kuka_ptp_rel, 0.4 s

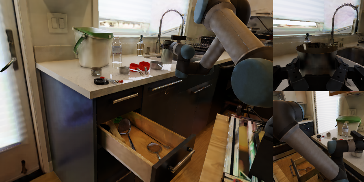R joints -221 -27 78 -231 -82 0, 772 -438 153, 85 -53 0, -53 -85 0, 68. Camera 43 643 280, 64 -69 -35, -71 -70 7

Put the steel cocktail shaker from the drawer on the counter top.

PTP_REL {A1 -0.05, A2 0.41, A3 -0.25, A4 -0.15, A5 0.05, A6 0.00}
GRIP(27.8)
